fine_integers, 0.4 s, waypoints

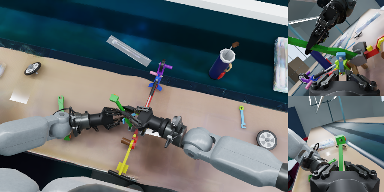R 333 110 162, 20 95 -23, 94 -26 -24, 18. L 342 73 67, 40 -91 -10, -72 -24 -65, 18. Camera 136 -28 1060, 28 7 -96, 24 -97 0
33294,10950,16167,-16478,-10254,-10653,1813,34189,7261,6709,12606,-17189,18879,1816

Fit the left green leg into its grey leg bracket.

32516,6734,17131,-16503,-10271,-10665,1765,32415,11455,7220,12599,-17326,18819,1756
